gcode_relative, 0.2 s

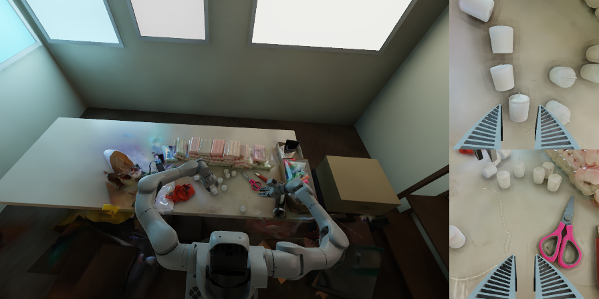R 516 -232 71, 23 55 -80, 92 -38 0, 28. L 530 113 61, 8 -19 -98, 55 -81 20, 54. Camera -114 29 1327, 63 1 -78, 6 -100 3

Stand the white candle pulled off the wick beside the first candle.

T1 G91 G1 X0.0 Y0.0 Z0.0 A0.0 B0.0 C0.0 S30.0
T2 G91 G1 X0.7 Y-0.4 Z-5.8 A0.1 B0.8 C-0.2 S54.3
